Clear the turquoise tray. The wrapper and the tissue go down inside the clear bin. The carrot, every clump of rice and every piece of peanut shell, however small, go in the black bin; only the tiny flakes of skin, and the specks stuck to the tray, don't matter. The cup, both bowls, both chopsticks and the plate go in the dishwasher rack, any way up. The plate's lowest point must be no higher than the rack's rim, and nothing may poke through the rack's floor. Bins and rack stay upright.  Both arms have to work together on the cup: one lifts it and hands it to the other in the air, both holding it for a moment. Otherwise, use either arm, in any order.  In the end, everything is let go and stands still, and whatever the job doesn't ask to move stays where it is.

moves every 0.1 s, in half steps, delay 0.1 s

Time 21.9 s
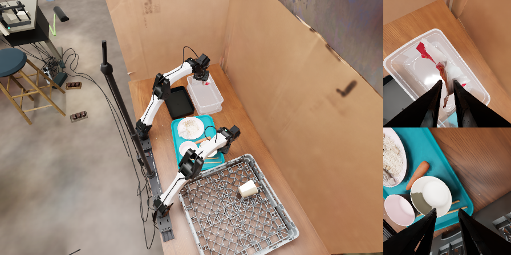C559 R537796395489597523591519463036 L520775522534587536591479465023

hold
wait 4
R501522504 L500526502497498503490
R501548511 L500552502494500507490
R498574510 L500584500489500512490
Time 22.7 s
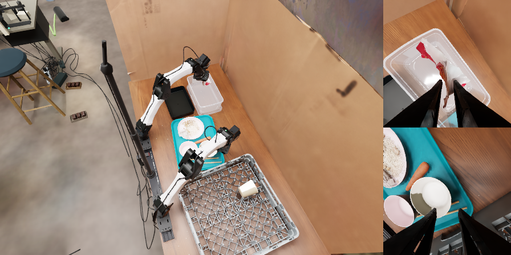C559 R537796396490596525591519463036 L520776522533587536591480465022

R491592504497500505500 L500606500485502517490
R488584497495500505500 L499616498485502519490
R491570494 L499612498485502517490
R493542494498502501464 L498584500488502513490
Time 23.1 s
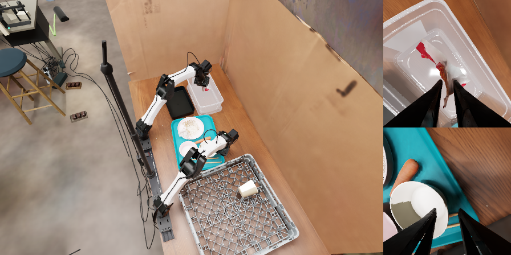C559 R537809398490596524591519464036 L520794522525593528593485466022

R495520495498502501464 L501560502493502511490
R495510495498500501489 L503528503
R497508495 L501508502
R497508495 L500496502500502500520
